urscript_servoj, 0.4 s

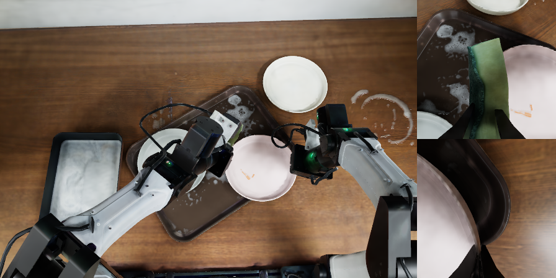R joints -2 92 49 -44 -15 11, 266 -210 37, 6 26 -96, -17 -95 -27, 4. L joints -41 89 51 -8 3 -5, 310 -26 116, 49 -48 -73, -61 -78 11, 17. Camera 32 21 894, 35 -1 -93, -3 -100 0
servoj([-0.0288, 1.5987, 0.8558, -0.7761, -0.2587, 0.1874]) # right
rq_move(245) # right
servoj([-0.7104, 1.5545, 0.8947, -0.1407, 0.0492, -0.0807]) # left
rq_move(209) # left

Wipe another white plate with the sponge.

servoj([-0.0288, 1.5987, 0.8563, -0.7762, -0.2576, 0.1874]) # right
rq_move(255) # right
servoj([-0.7122, 1.5351, 0.8948, -0.1496, 0.0530, -0.0768]) # left
rq_move(255) # left
